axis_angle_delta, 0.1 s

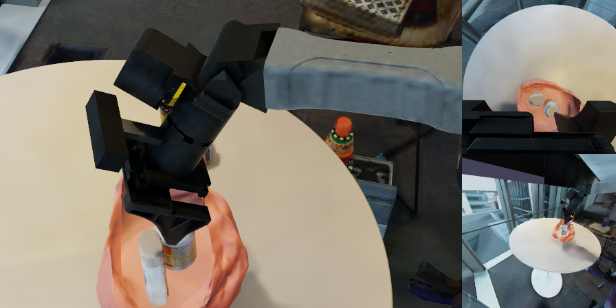R 500 86 165, 41 32 -86, 61 -79 0, 72. Camera 240 508 818, 26 -62 -74, -92 -39 0

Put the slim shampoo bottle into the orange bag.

position: -3.3 -2.2 4.5; rotation: -0.39 0.28 0.88 1.1; gripper: 7.4
